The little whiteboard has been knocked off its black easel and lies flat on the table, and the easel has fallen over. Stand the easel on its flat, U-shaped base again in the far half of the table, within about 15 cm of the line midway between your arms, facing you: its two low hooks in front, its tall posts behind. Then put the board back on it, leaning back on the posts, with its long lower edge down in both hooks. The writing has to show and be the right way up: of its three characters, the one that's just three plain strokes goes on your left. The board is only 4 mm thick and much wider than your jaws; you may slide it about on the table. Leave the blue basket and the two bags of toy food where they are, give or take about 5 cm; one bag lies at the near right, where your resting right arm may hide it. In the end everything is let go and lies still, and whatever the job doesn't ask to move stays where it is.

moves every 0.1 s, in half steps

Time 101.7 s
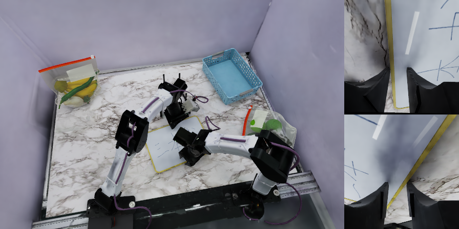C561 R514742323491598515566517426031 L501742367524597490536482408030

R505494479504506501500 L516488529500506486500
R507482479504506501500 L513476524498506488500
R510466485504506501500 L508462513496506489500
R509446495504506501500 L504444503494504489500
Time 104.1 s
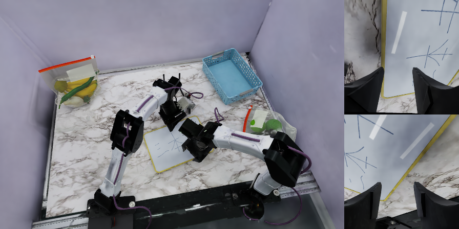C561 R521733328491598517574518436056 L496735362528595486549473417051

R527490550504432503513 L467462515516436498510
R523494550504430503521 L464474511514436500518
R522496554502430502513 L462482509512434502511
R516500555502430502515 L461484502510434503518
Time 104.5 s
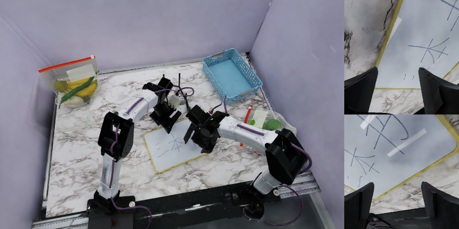C561 R525730337486598517589520458079 L490733359529596494571474434071

R514504555500430500507 L463480505512434502511
R512506554500430500505 L467478503512434502513
R510506554500430500500 L467480501512434502506
R508506556500430500500 L472482498512434504500
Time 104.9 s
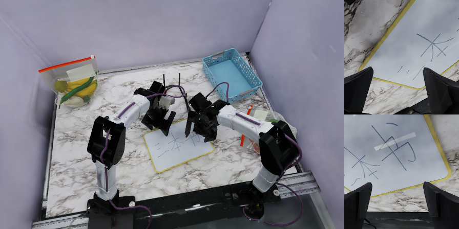C561 R527729347483597515597519484085 L484732355527596501587475457085

R506506555500432500500 L474484496512434504500
R504506557500432500500 L477484493509434505500
R504508557498432500500 L479484493510432503500
R504508555498434500500 L479486493510434503500
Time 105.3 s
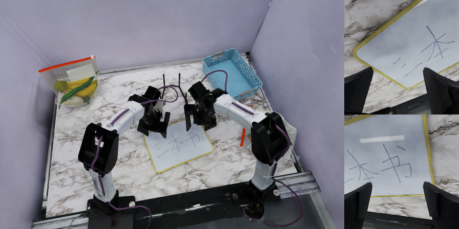C561 R527728358481597512598518512085 L481731349524597507596478483085

R505510549498438502500 L479488495509438505500
R507510533496448501500 L484488502512448504500
R506512515493464503500 L483490504512450504500
R504512503493476503500 L484492500510452503500
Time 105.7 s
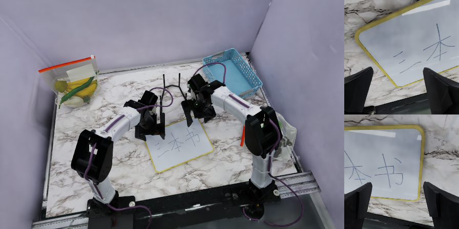C561 R528728364480598509593516532085 L479731345520597511598479505085

R501514496493486503500 L484492500509454505500
R498514498493490505500 L489490506510464503500
R496514499493492505500 L491490509512468504500
R496512499493494505500 L491492507512470504500
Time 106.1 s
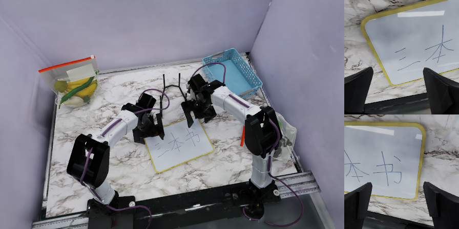C561 R528728364480598507592517535085 L477730343517598513596480520085

R498512502495496505500 L488494502509470505500
R498508502 L488492500509468505500
R498502502 L490492503509472505500
L491494507509478505500
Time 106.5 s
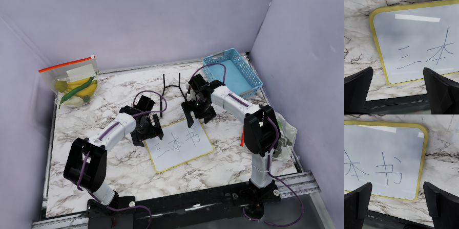C561 R528729364478597505591519536085 L476730342515598515593481532085

L493496509509486505500
L494498511509490505500
L495498509510494503500
L497496510510494503500
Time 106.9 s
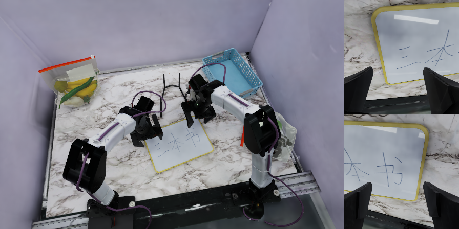C561 R528729364477597505591520536085 L475730341514598515592482535085

L496496512510494503500
L498494514510496503500
L501496510508498503500
L499500506
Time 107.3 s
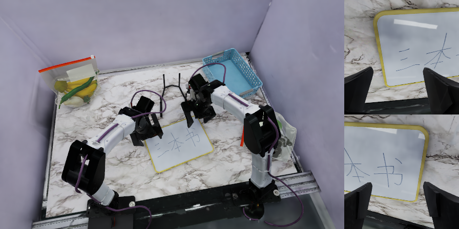C561 R528729364477597505591520537085 L475729343512597519592482536085

R503502496
R503502496
R503502496
R503502496
R503502496
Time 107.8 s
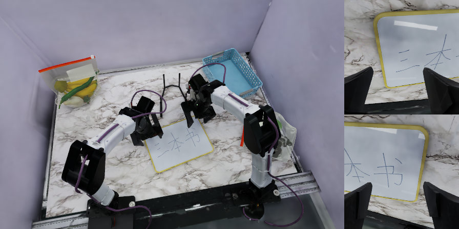C561 R528729364477597505591520536085 L475729343511597520592482536085

hold
hold
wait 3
R507510491494498497500 L506512487492502497500
R515524480487496494500 L512526473487502494500
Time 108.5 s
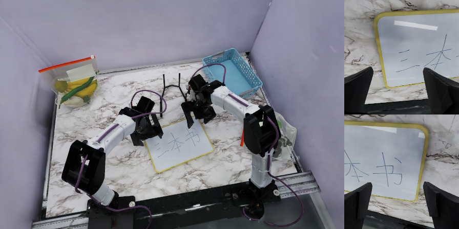C561 R528730364477597504591520536085 L475730342511597519592482536085

R520534471481496491500 L515536464481504493500
R525540465479496491500 L520540462479504491500
R525538465479494491500 L523534469481504491500
R520534475483496493500 L519534479487504492500
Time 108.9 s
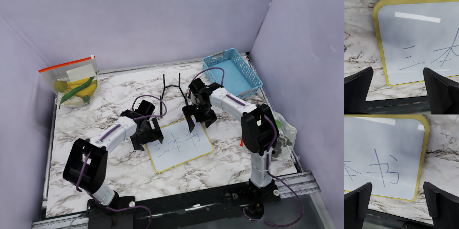C561 R530734360481598498592518536085 L476734338514598512592483536085

R512528486488496496500 L516532488491502495500
R508522489492496499500 L513526494494502497500
R507522491492496499500 L510524497
R505520495496496501500 L510524497
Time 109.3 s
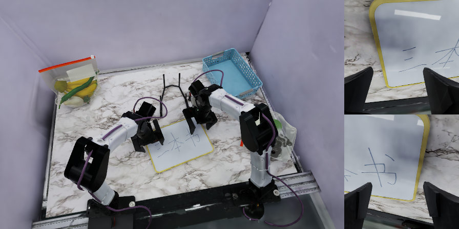C561 R531737359483598495592518536085 L477736337515598511592482535085

R502522498 L509524495
R502522498 L507526495494500497500
R500520500 L507524495494500497500
R500518500 L507524495
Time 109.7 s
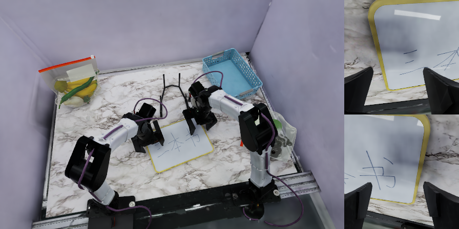C561 R531739359483598496592518536085 L477738337515598511592482535085

R502518498 L508522497
R503518496 L507522497
R503516496 L507518495
R502512498 L507516495
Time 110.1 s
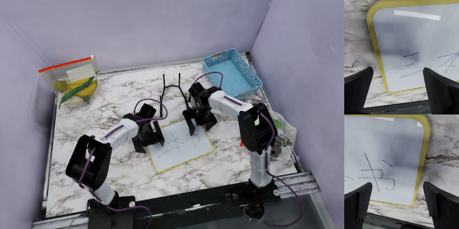C561 R531740359483598496592518536085 L477740337515598511592482535085

R502510498 L507512495
R502508498 L507512495
R502508498 L505512495494500499500
R502506498 L505512495494500499500
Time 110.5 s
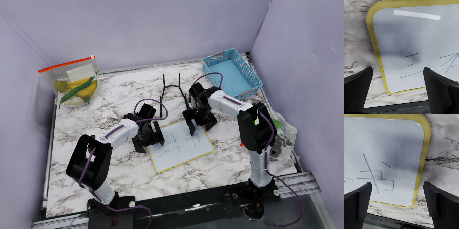C561 R532741359483598495591518536085 L477740337516598511592482535085

L505510495
L505504497
L504500499
L504500499
R498496502 L502498500
R498494502500500498500 L500496502500500500500
R488494496 L514496504
R479494491498500500500 L525496506
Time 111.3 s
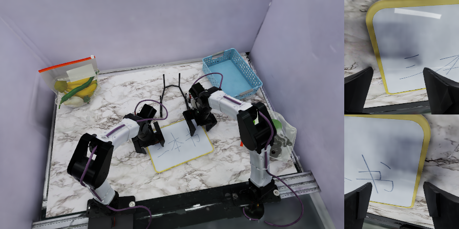C561 R532741358482598494591519537085 L477741337515598509592482536085

R475494492498500502500 L529496508500500498500
R475494492 L527494512501500496500
R471498492497502506500 L518498515503500494500
R469502489497502506500 L517500519505500493500
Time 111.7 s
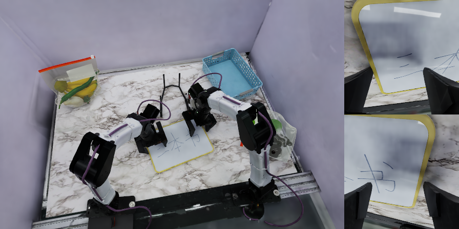C561 R531741358482598493591519537085 L480741337516598509592482535085

R469510487495502507500 L517504519505500493500
R468516487493502507500 L519508521505500493500
R458516482492500511500 L528504528510500489500
R451516479490500515500 L536502533512500486500
R449516478490500515500 L539502536512500484500
R445514478489500517500 L545498541515500482500
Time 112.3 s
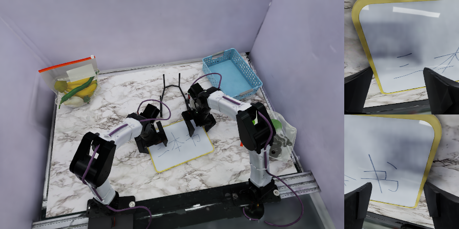C561 R530741358481598493591520537085 L481741337517598509591481536085

R445514478489500517500 L545496541515500482500
R441512477489500519500 L548494545517502480500
R439512475489500521500 L554492548518502476500
R435510474489500523500 L557488551520502475500
R431508474488500525500 L561486553520502475500
R431510474489500523500 L559486553520502475500
R431510474489500523500 L559488553520502475500
R433510474489500523500 L559488553520502475500
R433510474489500523500 L559486553520502475500
R433510474489498523500 L559486553520502475500
R433510474489500523500 L559488553520502475500
R433510474489500523500 L559488553520502475500
R433510474489500523500 L559486553520502475500
R435498476488500525500 L561476553522502471500
R436486479490500525500 L561466555523502469500
R436468481490500525500 L561448555523502469500
R434448478492500527500 L561430553523502469500
R436428481492500527500 L561410555525504469500
R436408483494502527500 L560392557525504469500
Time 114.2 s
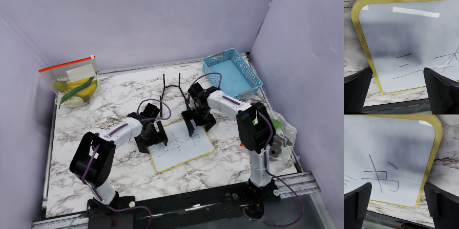C561 R530740358482598492591520537086 L481739337517598508591482536086

R435392501506510531500 L559378583534514473500
R437404501506510531500 L557390583534514473500
R437396515517520537500 L555388607544522474500
R433394533525524538500 L553402623550528477500
